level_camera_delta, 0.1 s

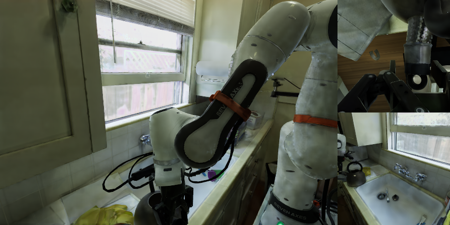R 41 456 367, 15 97 -19, 75 1 66, 56. Camera 609, 1 28 96, 100 -3 0

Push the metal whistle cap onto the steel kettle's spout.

R493445517502501500500
